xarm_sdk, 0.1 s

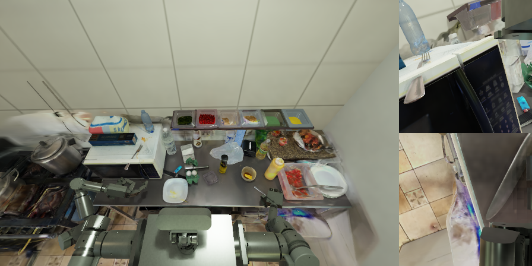R 305 -539 34, -12 -4 -99, -57 82 3, 72, tips -59 -52 145, -79 -133 144, -56 -154 142, -6 -90 64. L 367 437 273, 93 2 -36, 2 -100 -1, 129, tips -62 47 147, -95 192 126, -73 218 120, -11 105 32. Camera -55 -61 1267, 64 3 -77, 2 -100 -3
right.set_servo_cartesian([305.3, -539.3, 33.9, 178.1, -7.2, -144.9])
right.set_gripper_position(492)
right.move_thumb(-58.7, -51.6, 145.1)
right.move_index(-78.7, -132.7, 143.7)
right.move_middle(-56.2, -154.3, 142.3)
right.move_ring(-5.5, -89.9, 63.6)
left.set_servo_cartesian([367.0, 436.6, 273.3, -178.3, -68.8, -0.4])
left.set_gripper_position(849)
left.move_thumb(-61.6, 47.0, 146.6)
left.move_index(-94.7, 191.8, 126.1)
left.move_middle(-73.1, 218.1, 119.7)
left.move_ring(-11.1, 104.8, 32.2)

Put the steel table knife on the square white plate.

right.set_servo_cartesian([306.3, -539.7, 31.9, 178.0, -7.0, -145.2])
right.set_gripper_position(514)
right.move_thumb(-58.7, -52.0, 144.9)
right.move_index(-78.5, -132.4, 143.6)
right.move_middle(-56.0, -153.9, 142.2)
right.move_ring(-5.5, -89.9, 63.8)
left.set_servo_cartesian([367.0, 436.7, 273.1, -178.3, -68.8, -0.4])
left.set_gripper_position(850)
left.move_middle(-73.7, 218.9, 119.3)
